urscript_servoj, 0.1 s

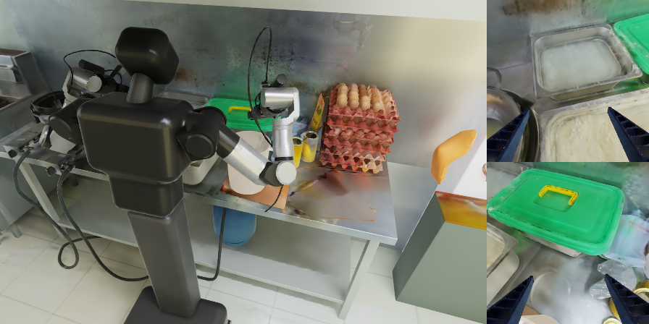R joints -15 -48 -35 -128 -74 94 -93, 406 -317 261, 70 35 -62, 44 -90 -2, 90. L joints -15 48 30 -132 58 87 83, 447 319 276, 81 -21 -54, -27 -96 -3, 103. Camera -718 -509 886, 77 19 -61, 24 -97 0
servoj([-0.2681, -0.8457, -0.6160, -2.2372, -1.2988, 1.6399, -1.6267]) # right
rq_move(33) # right
servoj([-0.2667, 0.8368, 0.5189, -2.3027, 1.0186, 1.5109, 1.4491]) # left
rq_move(0) # left

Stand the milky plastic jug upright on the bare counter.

servoj([-0.1784, -0.9448, -0.6858, -2.1481, -1.5104, 1.6276, -1.7746]) # right
rq_move(72) # right
